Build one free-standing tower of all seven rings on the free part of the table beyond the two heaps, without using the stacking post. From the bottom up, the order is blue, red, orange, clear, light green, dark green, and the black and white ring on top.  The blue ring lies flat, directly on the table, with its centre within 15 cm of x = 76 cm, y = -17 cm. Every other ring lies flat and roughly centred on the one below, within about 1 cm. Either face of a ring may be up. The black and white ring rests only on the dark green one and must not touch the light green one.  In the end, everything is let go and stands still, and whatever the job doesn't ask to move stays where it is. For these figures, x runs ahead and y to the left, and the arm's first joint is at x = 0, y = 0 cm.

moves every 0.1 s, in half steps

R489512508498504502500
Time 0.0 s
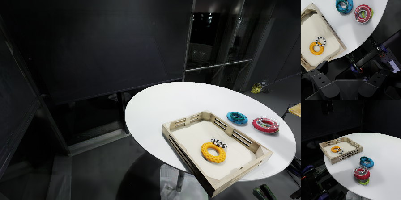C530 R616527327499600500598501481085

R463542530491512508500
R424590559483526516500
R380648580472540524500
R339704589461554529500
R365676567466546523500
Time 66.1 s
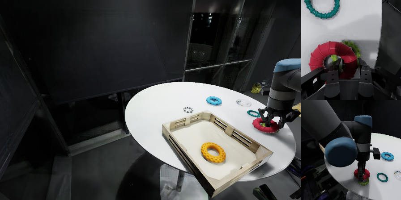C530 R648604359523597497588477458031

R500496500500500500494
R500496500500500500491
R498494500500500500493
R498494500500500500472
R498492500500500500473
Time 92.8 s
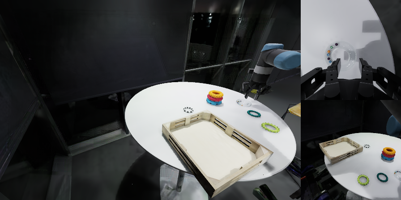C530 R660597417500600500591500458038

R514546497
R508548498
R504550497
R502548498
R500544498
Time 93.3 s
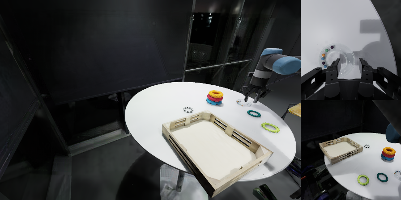C530 R661603417500600500591500458038

R500538498
R500532498
R500524498498500500494
R499520496498500500494
R499514496498500500492
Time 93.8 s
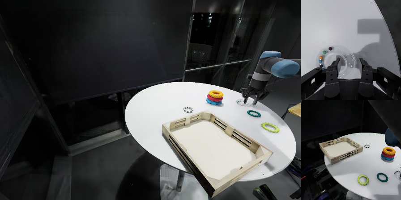C530 R661607417500600500591500458036

R499512496
R500510498498500500492
R500508498500500500495
R500506498500500500494
R500504498500500500494
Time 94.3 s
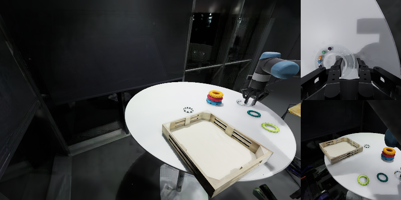C530 R661608417500600500591500458027

R500500498500500500492
R500498500500500500494
R500496500500500500491
R500494500500500500492
R500492500500500500478
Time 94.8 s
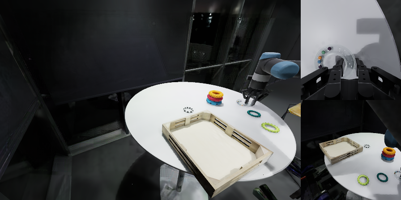C530 R661608417500600500591500458022

R500492500500500500478
R500484500500500500478
R500476502
R498466502
R499458504
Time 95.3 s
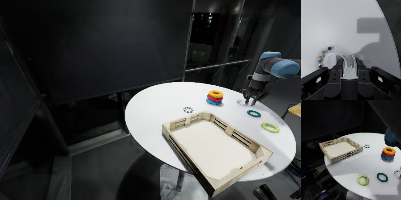C530 R661607416500600499591499458022

R493454506
R487452507
R483458508
R481462508
R483470508
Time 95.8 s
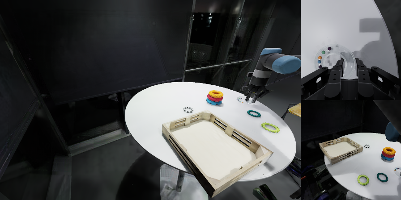C530 R660602416500600499591499458022

R487476507
R491480506
R493484506
R495486505
R497490505
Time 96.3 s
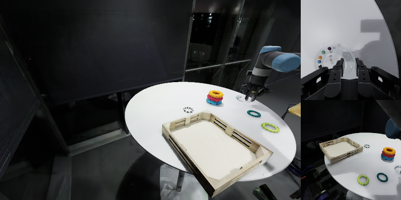C530 R658600417500600500591500458022

R499496504
R500500502
hold
R502504500
R502504498
R502504498
R502504498
R502504498
R502504498
R502504498
hold
R456474513
R352408535
R248340545
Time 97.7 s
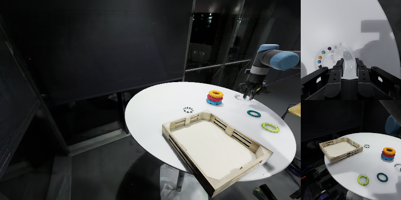C530 R653596419500600500591500458022

R267348538
R317378526
R337388512
R391422504
R423442502
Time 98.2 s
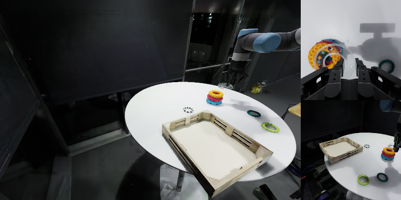C530 R625579423500600499591499458022

R453462502
R474474501
R486482501
R492486502
R498492500
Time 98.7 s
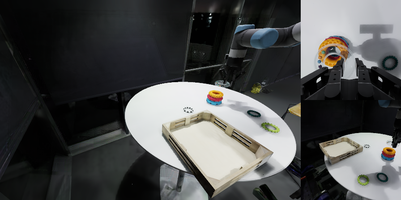C530 R620575423500600500591499458022

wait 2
R504502501
R504504501
R502504502
R502504500
R502504500
R502504500
R502504500
R502504500
R500504498
R500504498
R500504498
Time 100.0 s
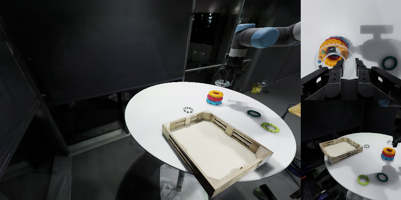C530 R620574423500600500591500458022

hold
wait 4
R496504503
R493510504
R487520507
R483526508
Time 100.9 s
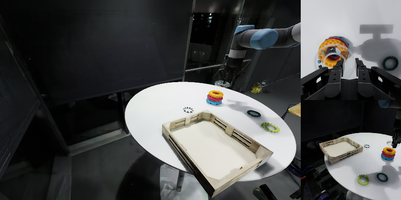C530 R620576423500600500591499458022

R480530510
R478530511
R480532510
R480534510
R484534510
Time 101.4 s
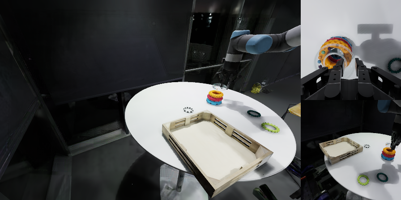C530 R618581424500600499591499458022

R487534507
R489532506
R493530504
R494524501
R496520501
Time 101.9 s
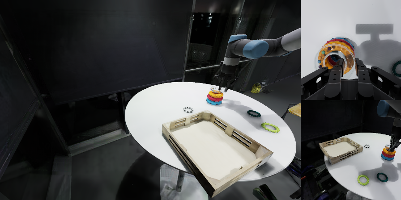C530 R617586425500600500591500458022

R496514501
R496510499
R496506499
R496504499
R496502499
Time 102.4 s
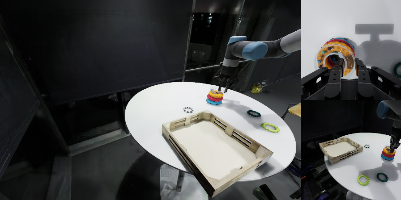C530 R616588425500600500591500458022

R496502499
R498502498500500500514
R498500500500500500508
R500498500500500500516
R500498500500500500516
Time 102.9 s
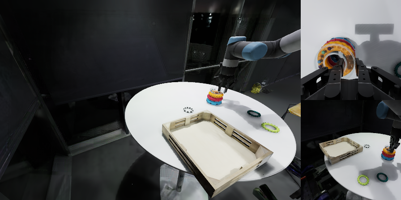C530 R616588425500600500591500458027

R500488500500500500516
R500480500500500500505
R500470500
R500458502
R502450502
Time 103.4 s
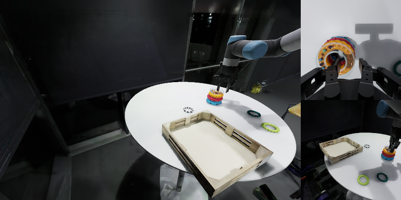C530 R616586424500600499591499458038

R502446500
R505444495
R508446490
R510452490502500502540
R510460490502500502540
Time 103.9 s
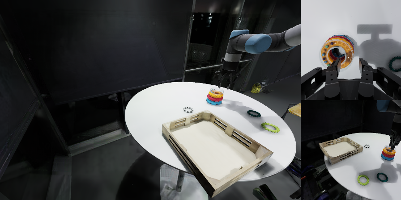C530 R616580423500600499591499458038

R511468492502500502540
R509476494500500500540
R507482496500500500539
R506486499500500500525
R506488501500500500510
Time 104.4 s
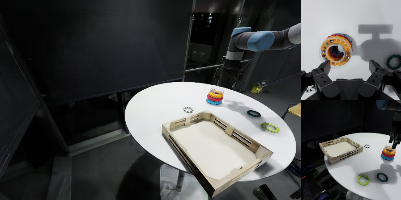C530 R617578422500600499591500458079

R506488501502500500507
R507488503
R505488503
R505492503
R502496502
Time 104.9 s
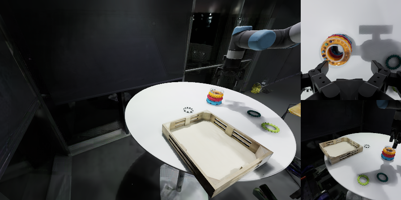C530 R617576422500600500591500458085

hold
hold
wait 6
R505506493
R519514476
R541528451
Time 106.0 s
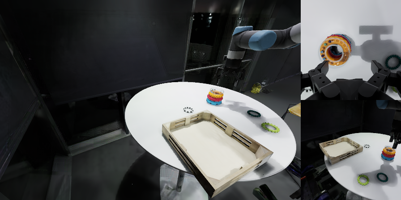C530 R618577421500600500591500458085

R567540419
R588554384
R601566350
R607574318
R605580296
